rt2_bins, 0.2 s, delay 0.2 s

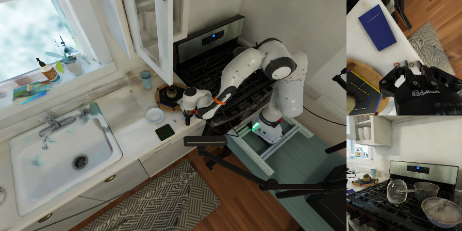R 462 -305 13, -1 2 -100, 60 80 1, 36. Camera 867 132 1056, -28 -44 -85, -84 54 0

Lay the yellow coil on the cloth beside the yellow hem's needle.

0 128 128 128 128 128 128 151
